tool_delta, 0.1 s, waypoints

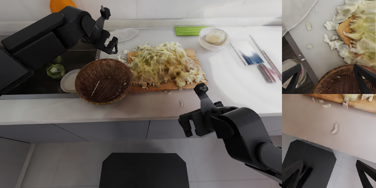R 184 421 149, -15 90 41, 94 0 34, 99. L -149 366 440, 22 90 38, 86 0 -51, 99. Base. Camera 483, 0 87 50, 100 0 0

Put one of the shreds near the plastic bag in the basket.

R500500500501500501500 L501500501500501501500 B509502500
